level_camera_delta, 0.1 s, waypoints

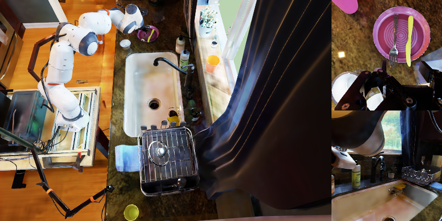R -174 1176 1273, 8 90 43, 99 -1 -15, 66. Camera 1303, 0 89 45, 100 -1 0

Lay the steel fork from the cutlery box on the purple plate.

R488461476497499502520
